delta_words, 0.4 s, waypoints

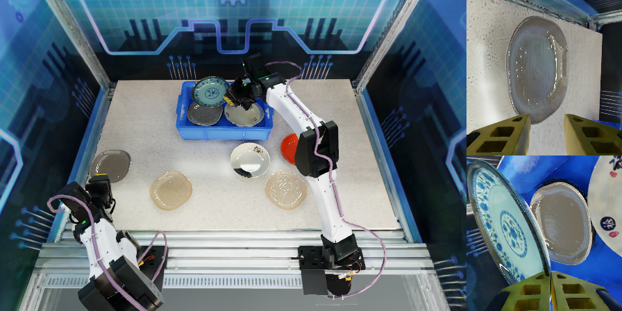R -21 698 645, -63 69 37, 61 73 -32, 3. L -429 767 340, -25 54 80, 5 -82 57, 27. Camera 846, 0 87 50, 100 0 0

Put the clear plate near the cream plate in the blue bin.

R left 8 away 3 tipaway 1 ccw 1 tipleft 1 close 3 L right 2 down 8 near 5 tipaway 0 open 1
